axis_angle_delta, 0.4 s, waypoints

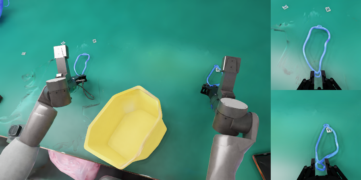R 604 -251 41, 74 14 -66, 4 -99 -15, 22. L 552 298 38, 66 28 -70, 36 -93 -3, 15. Camera 185 -166 706, 45 26 -86, 27 -95 -14

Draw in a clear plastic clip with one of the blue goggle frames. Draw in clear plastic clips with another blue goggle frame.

right position: -5.8 -0.2 -0.2; rotation: -0.10 0.88 0.46 3.0; gripper: 0.0
left position: 7.5 1.7 0.3; rotation: 0.07 0.40 -0.91 4.5; gripper: 0.0
